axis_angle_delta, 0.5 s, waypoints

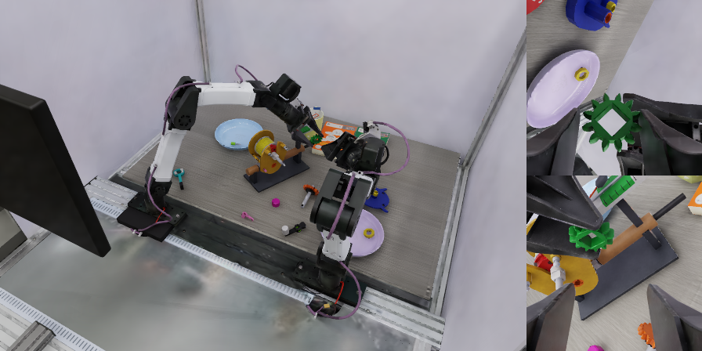R 329 -171 212, 68 72 -11, 55 -60 -57, 53. L 367 -101 207, 32 -69 -65, 42 -51 75, 40. Camera -623 -412 1006, 65 33 -69, 45 -89 0

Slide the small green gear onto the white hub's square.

right position: 0.0 0.1 0.0; rotation: 0.32 0.59 0.74 0.4; gripper: 5.3
left position: 0.0 -2.3 -0.3; rotation: -0.24 -0.86 -0.45 7.0; gripper: 0.0
